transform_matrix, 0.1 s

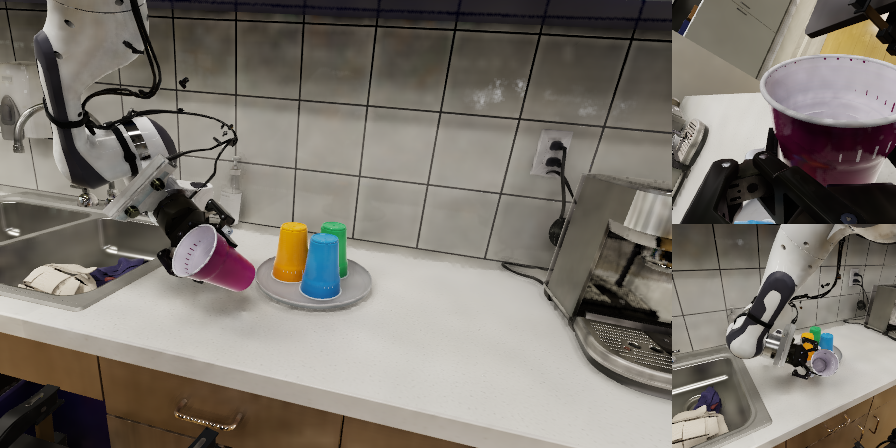R 448 11 235, -48 -82 -33, -41 54 -74, 76. Camera -15 -265 476, 94 16 -29, 20 -98 9
matrix: -0.779 -0.406 -0.477 0.448 0.220 0.536 -0.815 0.011 0.587 -0.740 -0.328 0.235; gripper: 0.076

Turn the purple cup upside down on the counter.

matrix: -0.874 0.099 -0.475 0.448 0.480 0.320 -0.817 0.012 0.071 -0.942 -0.328 0.236
